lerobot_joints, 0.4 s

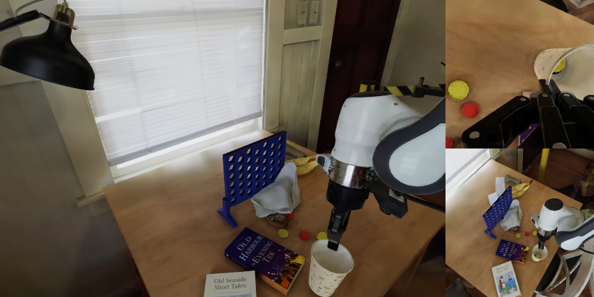R joints -20 -2 27 -155 20 155 -2, 411 62 124, 2 15 -99, 14 98 15, 6. Camera 444 526 605, 41 -78 -47, -90 -43 -6
{"j1.pos": -19.7, "j2.pos": -2.0, "j3.pos": 26.6, "j4.pos": -154.9, "j5.pos": 19.9, "j6.pos": 154.7, "j7.pos": -2.1, "grip.pos": 6}

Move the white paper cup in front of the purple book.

{"j1.pos": -19.4, "j2.pos": 1.8, "j3.pos": 26.7, "j4.pos": -154.8, "j5.pos": 17.6, "j6.pos": 158.2, "j7.pos": 0.7, "grip.pos": 0}
